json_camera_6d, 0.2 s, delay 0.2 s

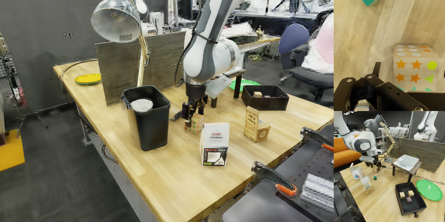R 109 39 814, 4 86 50, -60 42 -68, 88. Camera 476, -2 -87 -49
{"arm": {"position": [0.109, 0.039, 0.814], "rotation": [0.796, 0.278, -0.537, -0.604, 0.420, -0.678], "gripper": 0.088}}

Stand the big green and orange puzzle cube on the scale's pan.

{"arm": {"position": [0.107, 0.042, 0.816], "rotation": [0.798, 0.281, -0.533, -0.602, 0.403, -0.690], "gripper": 0.088}}
